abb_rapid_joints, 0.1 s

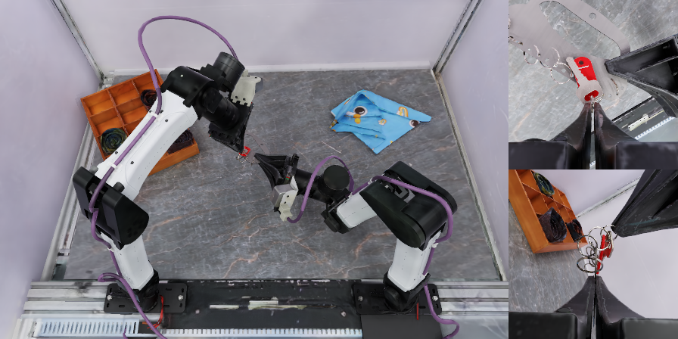R joints 39 105 29 87 -34 -55, 295 24 182, 29 94 17, 42 -29 86, 2. L joints -33 104 111 -74 10 -8, 302 67 232, 23 -36 -91, -48 -85 22, 2. Camera -164 2 955, 49 4 -87, 1 -100 -4
T_ROB_R: MoveAbsJ [38.5,104.9,28.9,87.5,-33.5,-54.8], vmax, fine, tool0;
T_ROB_R: g_MoveTo 1.8;
T_ROB_L: MoveAbsJ [-33.5,103.7,110.9,-73.7,9.6,-8.5], vmax, fine, tool0;
T_ROB_L: g_MoveTo 1.6;

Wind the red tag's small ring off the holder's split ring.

T_ROB_R: MoveAbsJ [38.5,106.3,27.6,82.6,-33.3,-55.0], vmax, fine, tool0;
T_ROB_R: g_MoveTo 0.0;
T_ROB_L: MoveAbsJ [-33.2,101.8,113.0,-74.4,7.3,-7.2], vmax, fine, tool0;
T_ROB_L: g_MoveTo 0.0;
